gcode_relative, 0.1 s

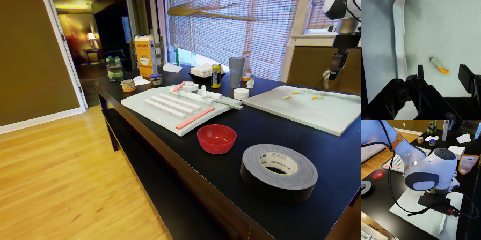R 366 -475 124, -1 -1 -100, -4 100 -1, 52. Camera 180 503 337, 71 -53 -46, -62 -78 -6

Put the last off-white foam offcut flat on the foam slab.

G91 G1 X-5.0 Y-7.9 Z-1.9
